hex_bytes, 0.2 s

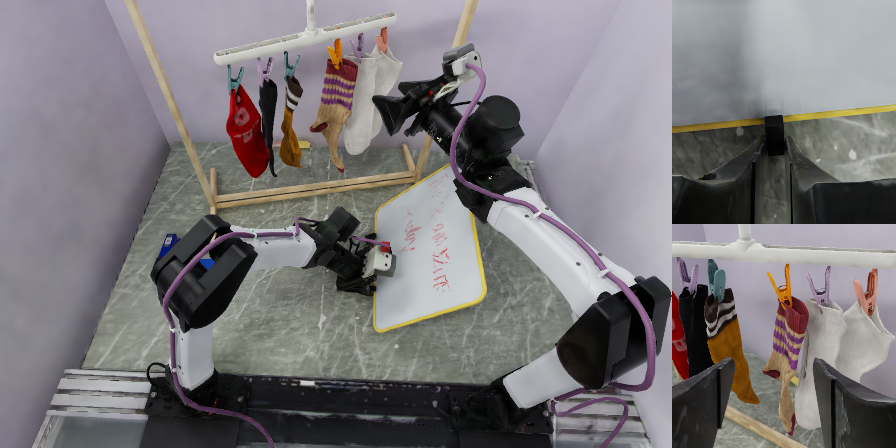R 112 399 564, -62 -24 75, 77 0 64, 61. L 97 800 373, 74 65 -14, -16 -3 -99, 14. Camera 831, 2 82 57, 100 -3 0

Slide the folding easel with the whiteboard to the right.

8008008008008008004D38DB82690C80A7FA7EDFFF
